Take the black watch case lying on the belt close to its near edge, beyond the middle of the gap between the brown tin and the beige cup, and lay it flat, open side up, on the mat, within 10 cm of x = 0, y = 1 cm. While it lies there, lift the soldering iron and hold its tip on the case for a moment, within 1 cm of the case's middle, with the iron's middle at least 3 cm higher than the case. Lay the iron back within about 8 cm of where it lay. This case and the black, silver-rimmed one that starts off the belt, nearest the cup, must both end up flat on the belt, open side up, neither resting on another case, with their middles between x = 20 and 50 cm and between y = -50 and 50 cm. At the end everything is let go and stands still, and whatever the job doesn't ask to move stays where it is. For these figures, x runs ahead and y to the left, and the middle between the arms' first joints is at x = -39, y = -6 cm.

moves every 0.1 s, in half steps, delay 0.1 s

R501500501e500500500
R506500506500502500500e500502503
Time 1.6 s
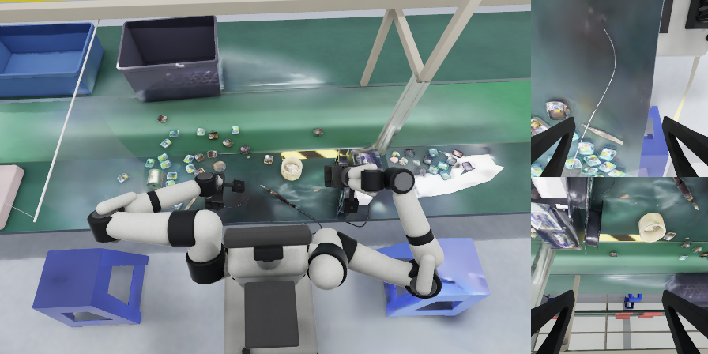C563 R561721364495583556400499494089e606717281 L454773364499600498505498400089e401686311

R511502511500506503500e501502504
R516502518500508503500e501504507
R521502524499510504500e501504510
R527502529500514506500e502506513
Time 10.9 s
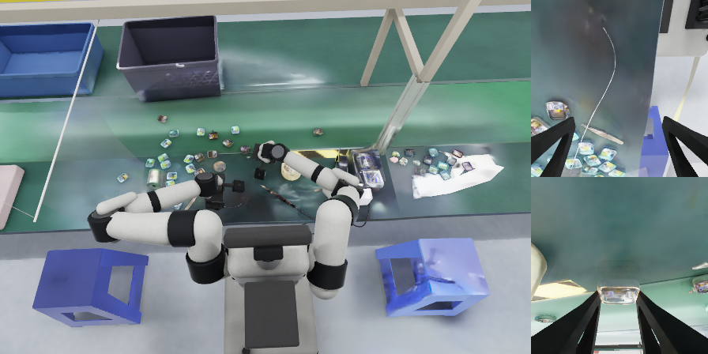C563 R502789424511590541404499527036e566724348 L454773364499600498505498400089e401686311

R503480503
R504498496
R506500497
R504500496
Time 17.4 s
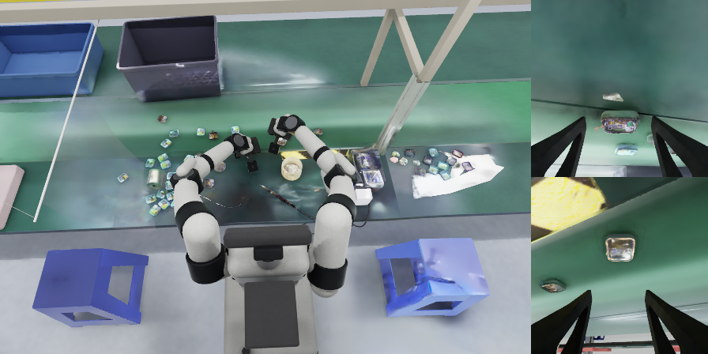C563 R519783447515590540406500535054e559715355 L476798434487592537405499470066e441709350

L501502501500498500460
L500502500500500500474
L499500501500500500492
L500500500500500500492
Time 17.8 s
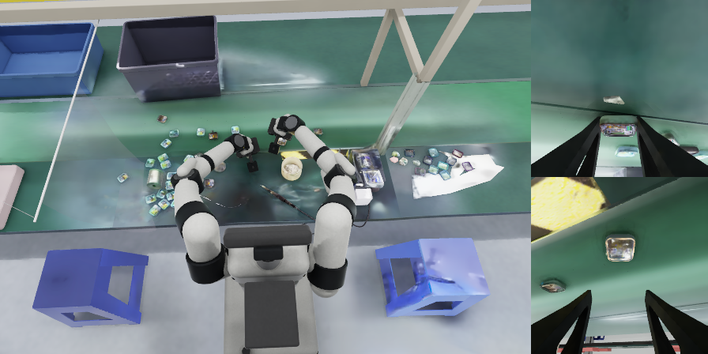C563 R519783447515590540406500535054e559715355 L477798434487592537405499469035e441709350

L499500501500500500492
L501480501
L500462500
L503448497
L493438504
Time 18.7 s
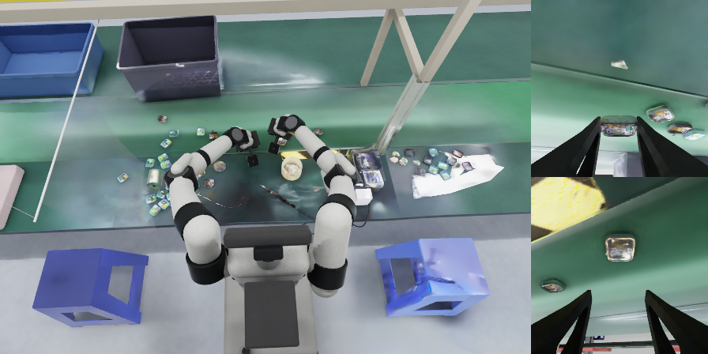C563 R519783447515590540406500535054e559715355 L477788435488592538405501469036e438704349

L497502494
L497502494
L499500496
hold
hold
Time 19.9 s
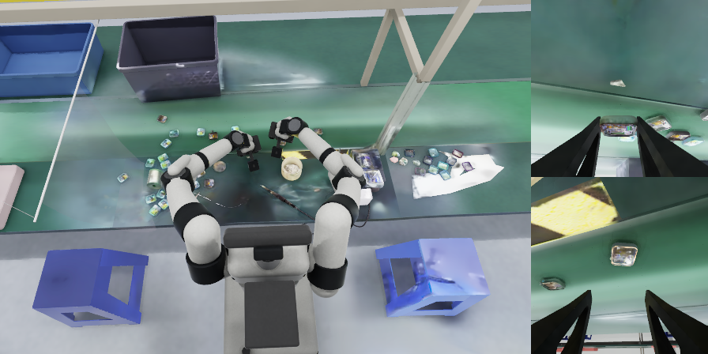C563 R521780439509590542402500520054e568713351 L479789428489593536404499472035e434703347

R522492452500476500500 L501490470
R512494450499476501496 L501490465503502500490
R504492439499468501500 L507488453503504500490
R501494428497460500500 L512490436500508500490
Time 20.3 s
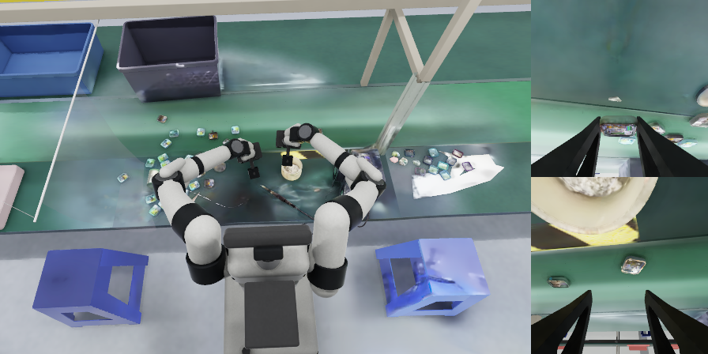C563 R523778428500590543400500500051e580709345 L481789418491593537403500476035e428701344

R509496433500462500500 L509490439503506500490
R505496435501460499500 L505492446504504501490
R501500428500460500500 L507494448503506500490
R498502425499460499500 L503508469
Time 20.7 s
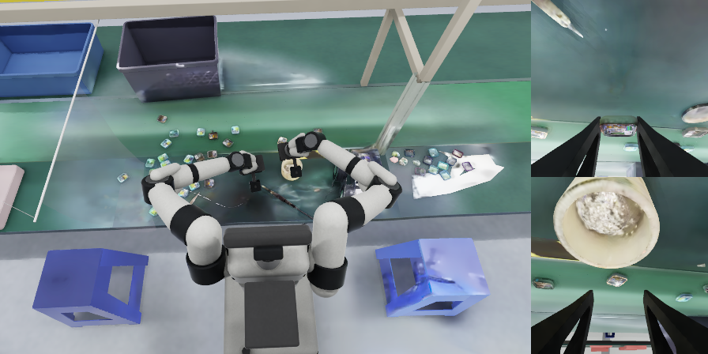C563 R523777414488590541404500474051e588705339 L484788404493593536402500481035e424698340

R499502426499460499500 L500520486
R498504428499460499500 L499528501
R495502431500460500500 L501534501
R491506427497462500500 L499528507
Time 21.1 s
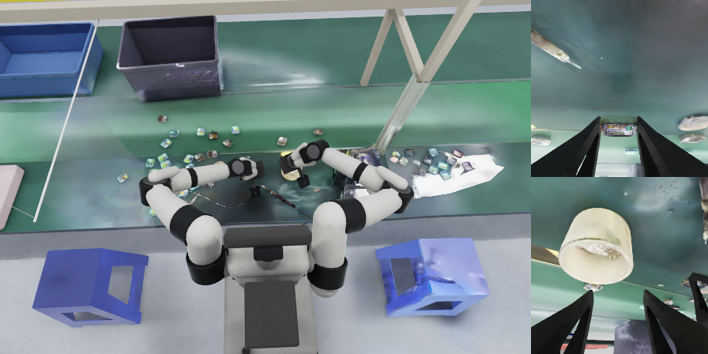C563 R522776401478590538414501448051e593701334 L483792402492592537402499481035e422699339

R487508422497464500500 L504516507
R491506446497476500500 L506506508
R488508446497474500500 L504506510
R483508438499466499500 L503508508
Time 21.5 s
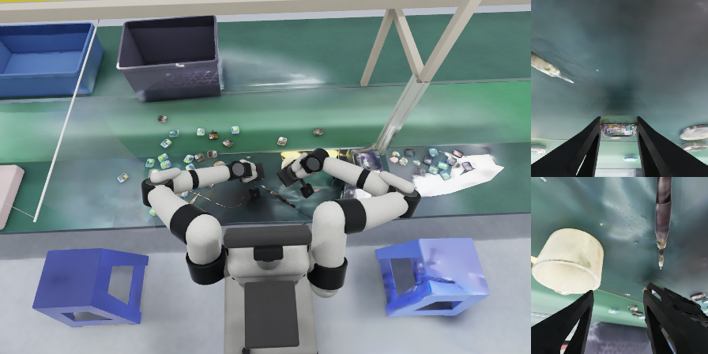C563 R519777390471590533426501432051e596700330 L483795402492593537402499481035e423701339

R484508442496474499500 L503506508
R488512455497478500500 L504506507
R488514458500472500500 L503506508
R487540456497478500500 L503506508
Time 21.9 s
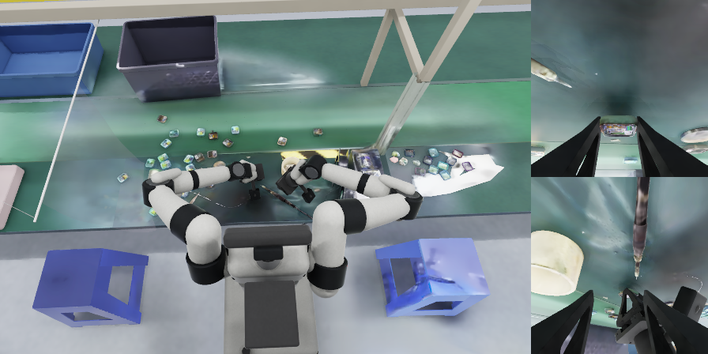C563 R516779380466590526441501419051e597701329 L483796402492593537402499481035e423702340

R491556469497492500500 L503504508
R493542485 L503502508
R497518494 L506502508503500500520
R500504503e496494504 L504502507503500500520
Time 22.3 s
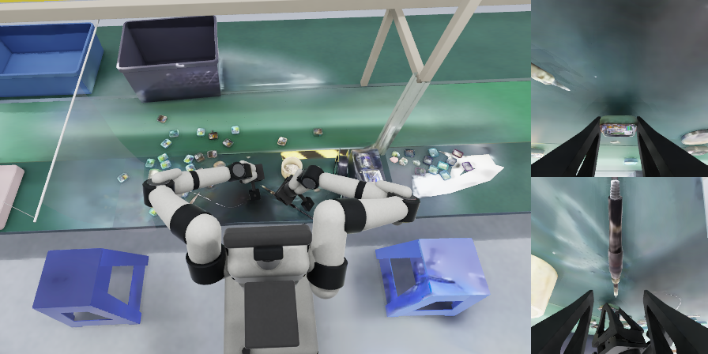C563 R514787374465591522444499417051e597704328 L483796402492592537402499481039e423702340

R500500506e496492504 L504500504503500500515
R500500506
R499500504
hold
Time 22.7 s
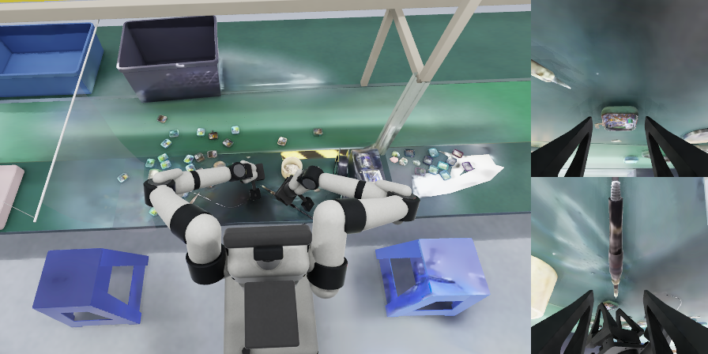C563 R514787375465591523444499417051e597704329 L483796402492592538402499481053e424702340

hold
L501482499
L500468497
L500464497
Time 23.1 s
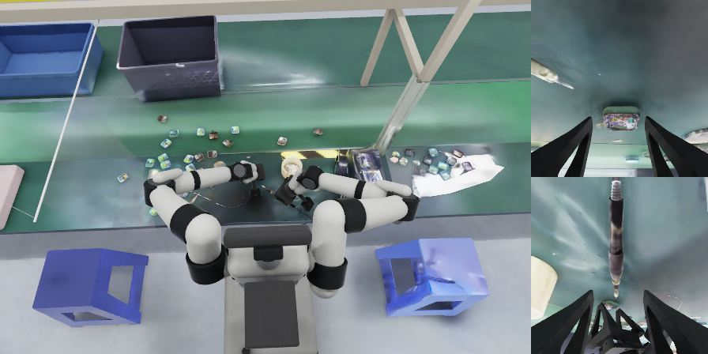C563 R514787375465591523444499417051e596703329 L485795401494592538402501482053e424702340

L490466501
Re494486506 L489474500
Re494484506 L494476497
L494480497
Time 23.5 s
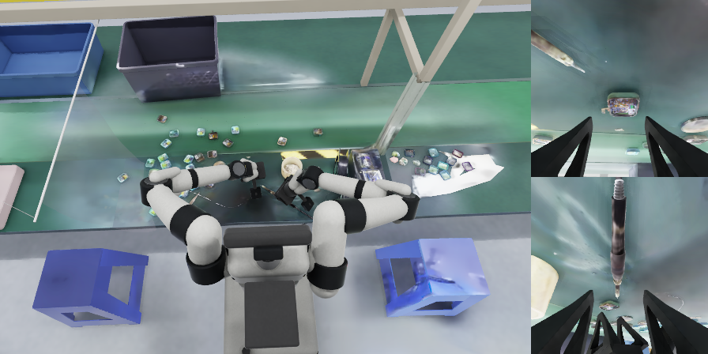C563 R515787375465591523445500417051e596703329 L485790401493592539402500482053e422699339

R497496500 L494482497
L493484499
L494484497
L494484497
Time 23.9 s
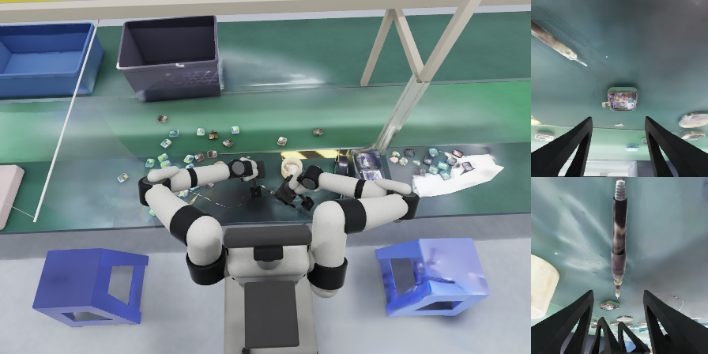C563 R515787376465591524444500417051e596702329 L485788401493592539402500482053e422697339

L494486497
Re494486506 L494490497
Re494488506 L496494499
R501500504 L496496499
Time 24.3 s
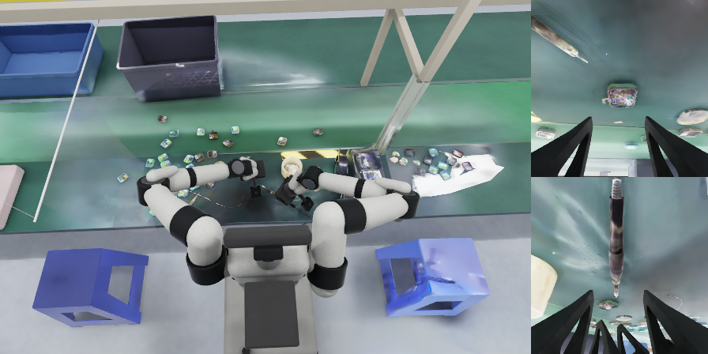C563 R515787374465591523445499417051e596701330 L484787401493592539402500482053e422696339

R500498506 L496496499
L496496499
L496494501
L499496501
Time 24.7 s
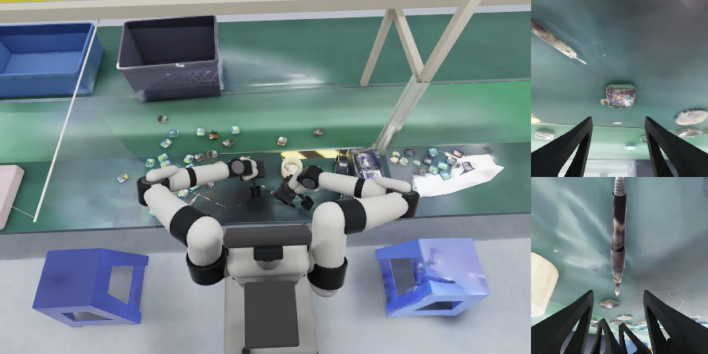C563 R514787376465591524444500417051e595700330 L484787401492592538402499481053e422696339

hold
hold
hold
R499522499500502500500 L480496497
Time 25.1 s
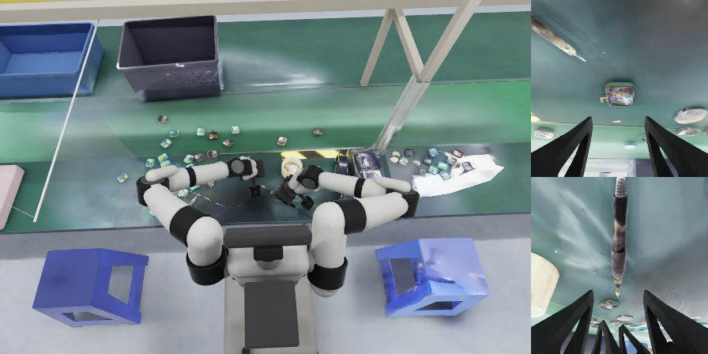C563 R515787376465591524444500417051e595701330 L484787401492592538402499481053e421695338

R497544500500504500500 L460490495499502499500
R496548499 L436486493
R497540497 L426484492500502500500
R499520501 L449488495
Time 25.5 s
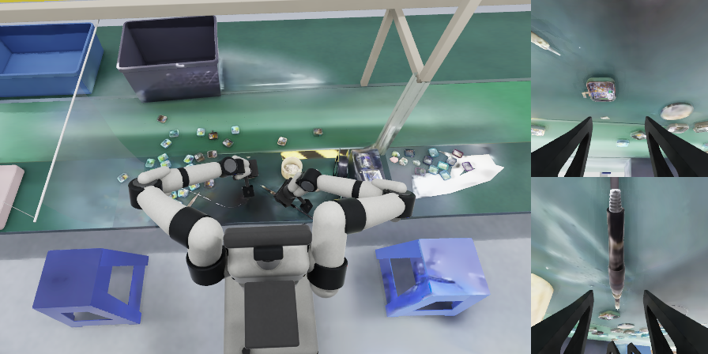C563 R514794375465591523443499418051e594704331 L474783400493592538402500482053e417691334

R500514503e492492509 L448490493499502501500
R500512500e490488510 L441488489
R501506504 L446488492499502499500
R496498510 L436488493
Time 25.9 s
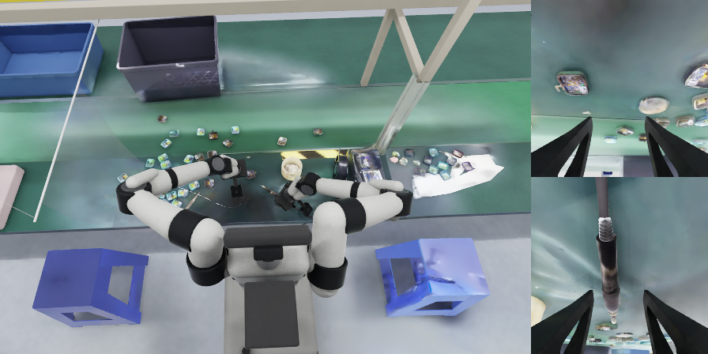C563 R514797374466591523443499418051e593704332 L463781399493593537401499483053e412686328

R497504506 L436488491499504499500
R499504504 L445490493
R499504504e492486509 L445490496500502503505
R500504503e490484510 L449492495500502503505
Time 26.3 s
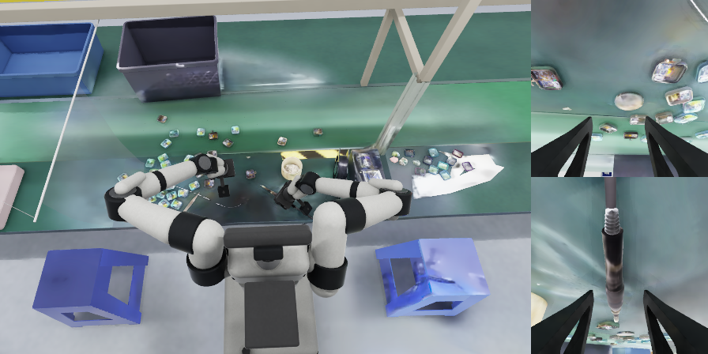C563 R514798375465591524443500418051e592704333 L455778397496593536401501486055e409682323

L460494497
R496496507 L475500500
R497500506 L492504500
R497502503500500500460 L496504499
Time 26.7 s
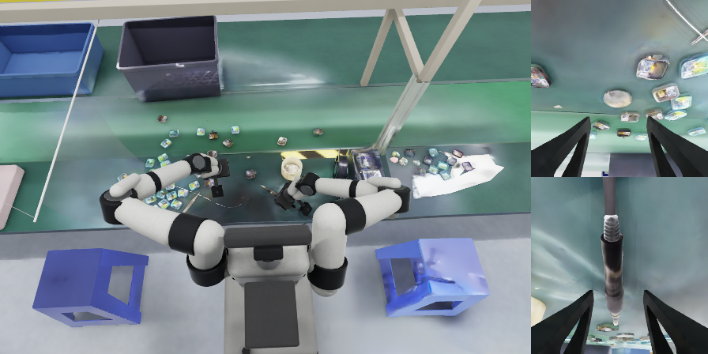C563 R514799375466591523443500418051e592702333 L450777396495593536401500485057e408680321

R499502501500500500460 L496504501
R499500501500500500471 L494504500
R501500501500500500491e497492503 L496502501
R501500501500500500491
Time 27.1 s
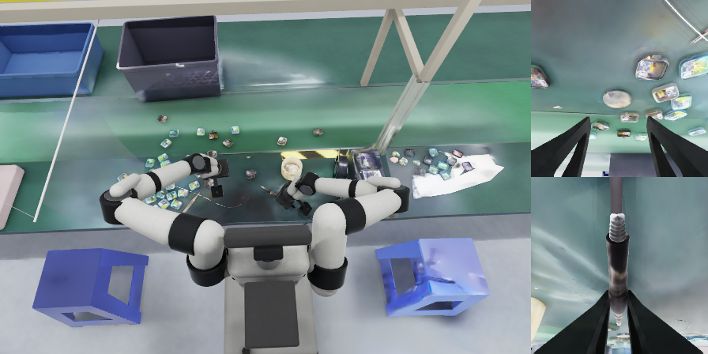C563 R514799375466591524443500418017e591702334 L450777396495593536401500486057e408680321

R499498501500500500492
hold
R499484499
R499472499
